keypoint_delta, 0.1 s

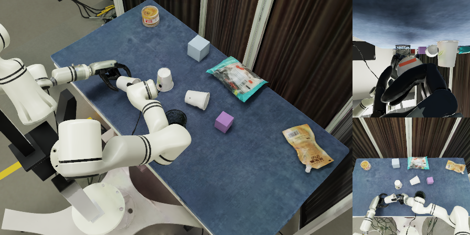R -179 994 762, -52 -2 85, 45 84 30, 59, tips -31 90 122, -46 140 136, -44 80 83, -55 83 62, -71 78 52. L -226 1008 795, 82 25 -52, 54 0 84, 75, tips 30 81 128, 49 143 139, 49 78 90, 57 81 65, 73 79 54. Camera 1080, -1 85 53, 100 1 0

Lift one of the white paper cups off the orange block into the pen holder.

R500500500502504501498496498t500500500 L502500498486500477514500523t497508493i500488500
